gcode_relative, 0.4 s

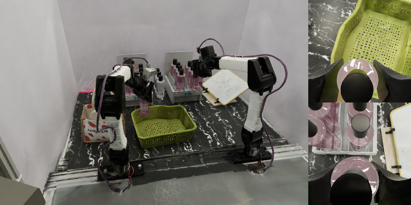R 467 -188 215, 85 2 -53, 3 -100 0, 51. L 299 140 194, 28 -73 -63, -92 -39 5, 51. Camera -653 264 776, 83 -14 -54, -16 -99 0

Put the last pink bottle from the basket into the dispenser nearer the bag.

T1 G91 G1 X0.0 Y0.0 Z0.0 A0.0 B0.0 C0.0 S10.2
T2 G91 G1 X35.8 Y-15.5 Z4.4 A-0.9 B0.0 C14.3 S9.1
